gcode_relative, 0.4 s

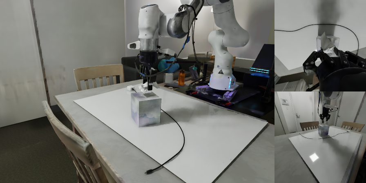R 676 20 174, 0 -1 -100, 26 96 0, 52. Camera 1177 637 421, -55 -77 -32, -81 58 0

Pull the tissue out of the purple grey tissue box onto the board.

G91 G1 X-44.5 Y-56.0 Z-1.1 A-0.1 B0.1 C18.1 S12.5
